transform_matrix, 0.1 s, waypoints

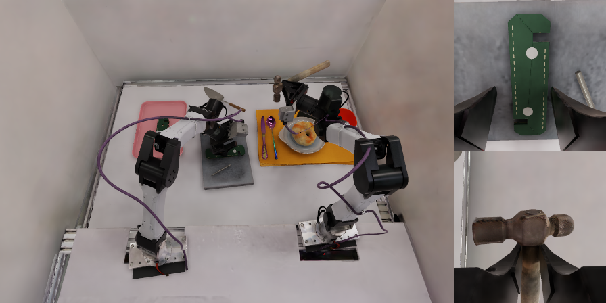R 477 -203 273, 68 73 -6, 9 0 100, 19. L 372 28 61, -2 -53 -85, -100 0 2, 66. Camera -148 63 954, 49 -4 -87, -11 -99 -2
right matrix: -0.726 0.085 0.683 0.477 0.685 0.001 0.728 -0.203 0.061 0.996 -0.059 0.273; gripper: 0.019
left matrix: 0.005 -1.000 -0.016 0.372 -0.847 0.005 -0.532 0.028 0.532 0.016 -0.847 0.061; gripper: 0.066

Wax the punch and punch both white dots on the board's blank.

right matrix: -0.722 0.083 0.687 0.478 0.690 0.005 0.724 -0.204 0.057 0.997 -0.061 0.273; gripper: 0.001
left matrix: 0.064 -0.998 -0.006 0.356 -0.886 -0.055 -0.460 0.037 0.459 0.035 -0.888 0.093; gripper: 0.061
